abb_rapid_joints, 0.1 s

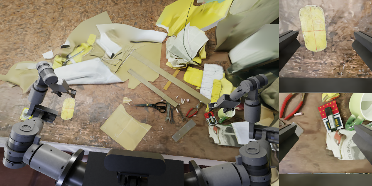R joints 129 -51 -82 -100 52 138 28, 395 -483 168, 1 -1 -100, 0 -100 1, 74. L joints 50 68 -84 -111 -48 140 -49, 394 486 176, 0 1 -100, 0 -100 -1, 74. Camera -42 -5 1257, 42 2 -91, 10 -100 2
T_ROB_R: MoveAbsJ [129.1,-50.6,-82.3,-100.2,52.2,138.1,27.7], vmax, fine, tool0;
T_ROB_R: g_MoveTo 74.2;
T_ROB_L: MoveAbsJ [49.8,67.7,-84.2,-111.1,-48.2,139.9,-48.8], vmax, fine, tool0;
T_ROB_L: g_MoveTo 74.0;

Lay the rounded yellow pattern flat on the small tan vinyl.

T_ROB_R: MoveAbsJ [129.1,-50.6,-82.4,-100.2,52.2,138.1,27.7], vmax, fine, tool0;
T_ROB_L: MoveAbsJ [49.6,67.6,-83.9,-110.8,-48.1,139.6,-48.8], vmax, fine, tool0;
